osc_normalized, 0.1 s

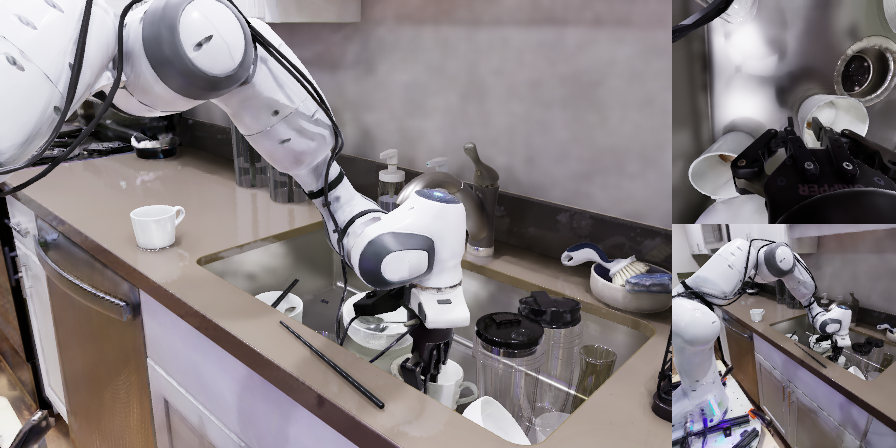R 663 -54 -143, 2 2 -100, 98 19 2, 34. Camera 17 -544 436, 63 70 -34, 74 -67 0

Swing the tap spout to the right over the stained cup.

[0.000, 0.000, 0.000, 0.000, 0.000, 0.000, 0.23]
